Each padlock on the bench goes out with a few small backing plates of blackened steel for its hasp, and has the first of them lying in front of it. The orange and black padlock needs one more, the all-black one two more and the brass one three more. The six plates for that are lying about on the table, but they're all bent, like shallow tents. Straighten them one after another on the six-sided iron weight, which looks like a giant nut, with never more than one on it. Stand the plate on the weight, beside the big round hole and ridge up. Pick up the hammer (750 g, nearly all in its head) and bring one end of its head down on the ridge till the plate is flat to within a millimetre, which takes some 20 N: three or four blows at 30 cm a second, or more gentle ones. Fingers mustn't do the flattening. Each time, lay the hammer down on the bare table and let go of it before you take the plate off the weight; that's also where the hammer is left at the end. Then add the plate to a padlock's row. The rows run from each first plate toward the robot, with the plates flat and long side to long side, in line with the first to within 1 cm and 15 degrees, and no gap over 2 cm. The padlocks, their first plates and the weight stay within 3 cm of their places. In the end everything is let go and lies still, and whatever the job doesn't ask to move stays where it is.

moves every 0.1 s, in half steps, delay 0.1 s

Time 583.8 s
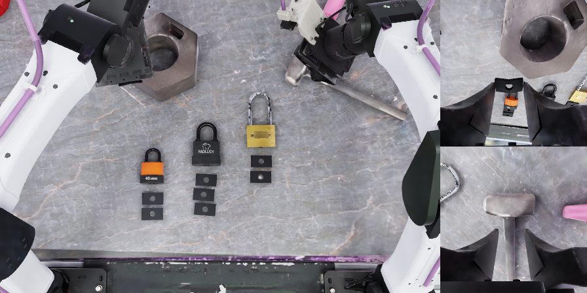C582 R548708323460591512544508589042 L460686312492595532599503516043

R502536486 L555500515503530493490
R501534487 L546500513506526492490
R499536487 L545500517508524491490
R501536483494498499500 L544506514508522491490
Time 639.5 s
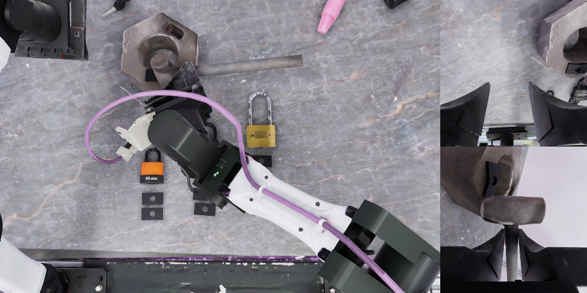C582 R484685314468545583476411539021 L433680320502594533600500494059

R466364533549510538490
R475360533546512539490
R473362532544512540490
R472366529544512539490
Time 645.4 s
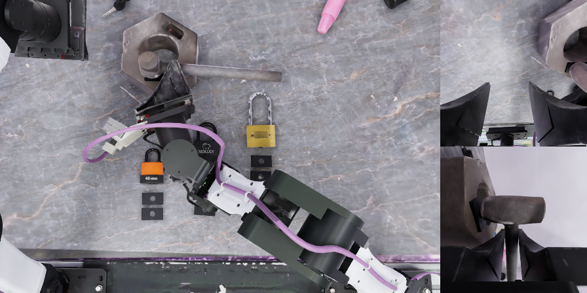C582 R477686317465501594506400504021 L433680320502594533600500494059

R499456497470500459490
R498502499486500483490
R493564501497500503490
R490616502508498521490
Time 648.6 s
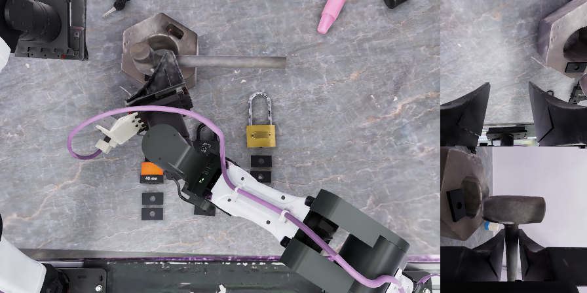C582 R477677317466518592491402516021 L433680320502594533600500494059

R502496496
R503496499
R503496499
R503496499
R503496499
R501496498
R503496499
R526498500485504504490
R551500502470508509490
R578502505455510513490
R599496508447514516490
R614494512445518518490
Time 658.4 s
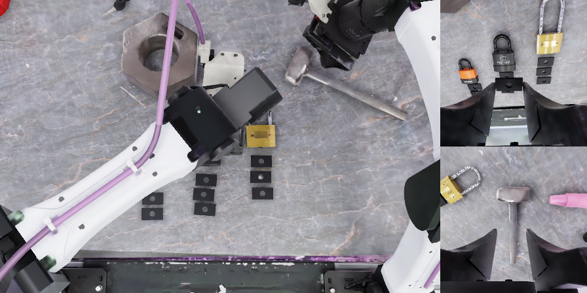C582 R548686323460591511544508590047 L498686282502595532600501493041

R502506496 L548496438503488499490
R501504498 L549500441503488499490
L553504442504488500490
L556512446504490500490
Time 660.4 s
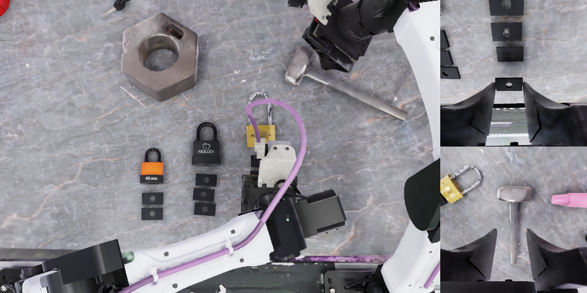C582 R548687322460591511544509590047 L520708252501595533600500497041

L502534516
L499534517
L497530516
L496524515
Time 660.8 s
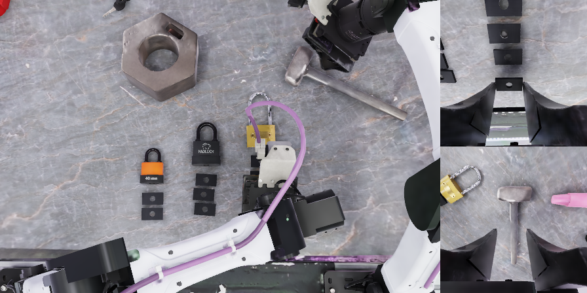C582 R548687322460591511544509590047 L520711252501594533600500497041

L497518516
L496518515
L496518515
L496518515
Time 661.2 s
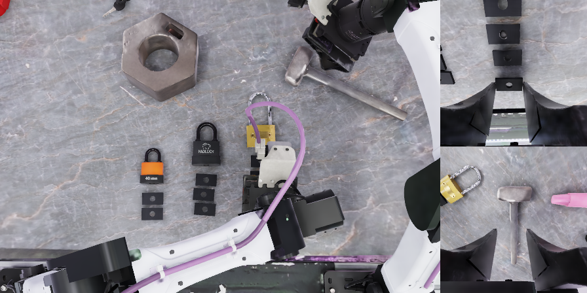C582 R548687322460591511544509590047 L521711252501594533600499497041

L494516513
L497508512
L499500506
L503496503
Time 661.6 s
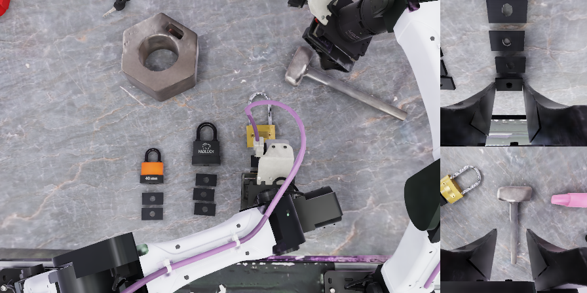C582 R548687322460591511544509590047 L520714254499594534600502499041

L503496499
L503496499
L503496499
L503496499
L503496499
L503496499
L503496499
L503496499
L503496499499500497519
L503496499499500497519
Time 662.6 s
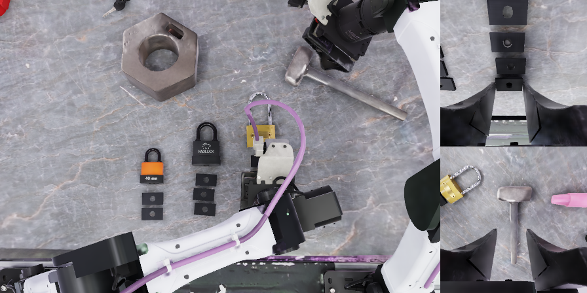C582 R548687322460591511544509590047 L520714254499594534600502499041

L503496499499500497517
hold
hold
hold
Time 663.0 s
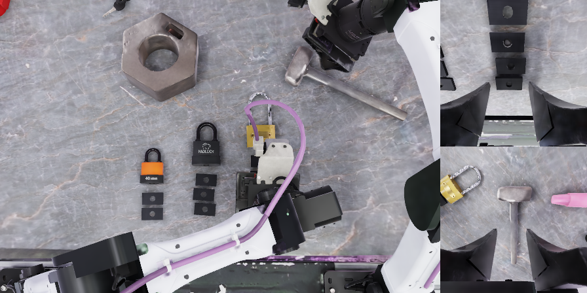C582 R548687322460591511544509590047 L520714254499594534600502499059

hold
L501476498
L501454498
L501428498
L503404499
L486398498
L465404496
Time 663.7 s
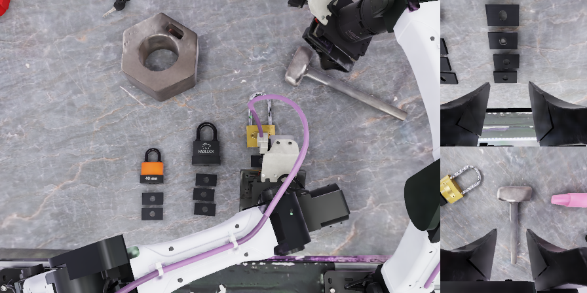C582 R548687322460591511544509590047 L522706255501594535600499499059

L439418495
L427428497498500506500
L418440498497500507500
L411450494496502509500
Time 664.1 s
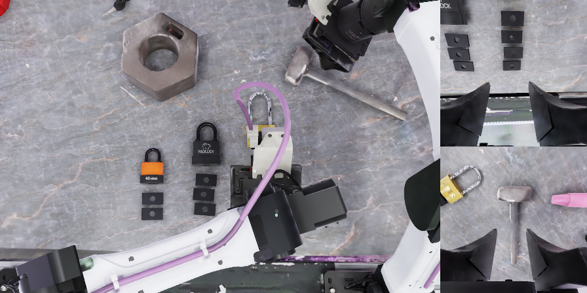C582 R548687322460591511544509590047 L517693255503593536600496500059

L409458494495504511500
L409460494496504509500
L409460494496506509500
L409460494494506508500
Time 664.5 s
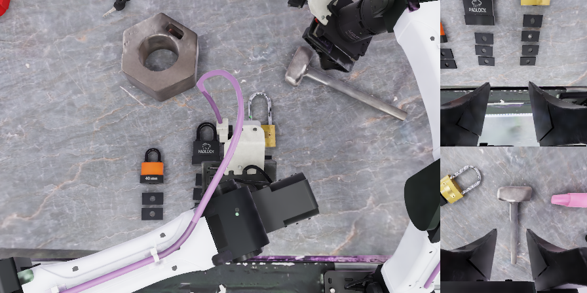C582 R548687322460591511544509590047 L505685256502593536600497501059

L433476493494506508500
L456494492494506508500
L475508487493506510500
L482516486493506510500
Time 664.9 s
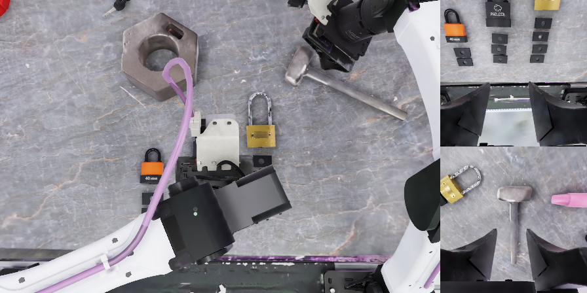C582 R548687322460591511544509590047 L498679257503593536600496501059

L483514488494504508500
L485514489494504508500
L487512490494504508500
L492506492498502506500
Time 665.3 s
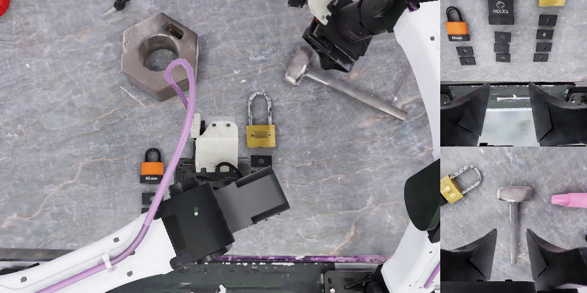C582 R548687322460591511544509590047 L497680256501594535600498500059

L497504497
L498504499
hold
L501504498
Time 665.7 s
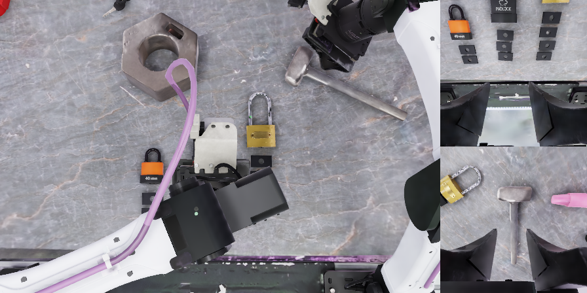C582 R548687322460591511544509590047 L495680255500594534600500499059

hold
hold
hold
hold
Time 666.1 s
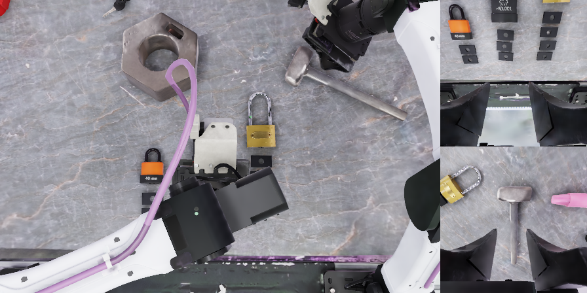C582 R548687322460591511544509590047 L495680255500594534600500499059

hold
hold
hold
hold
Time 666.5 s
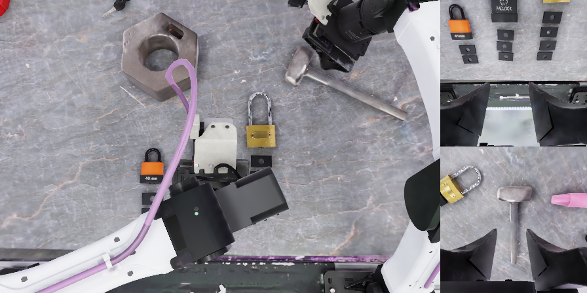C582 R548687322460591511544509590047 L495680255500594534600501499059

hold
hold
hold
hold
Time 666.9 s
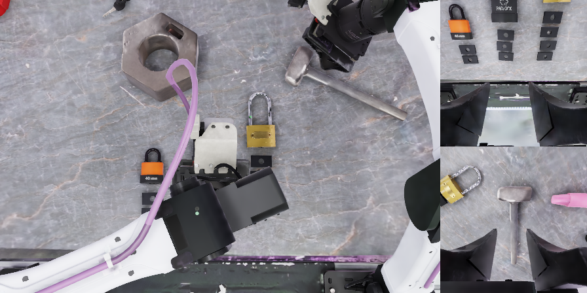C582 R548687322460591511544509590047 L495680255500594534600501499059

done
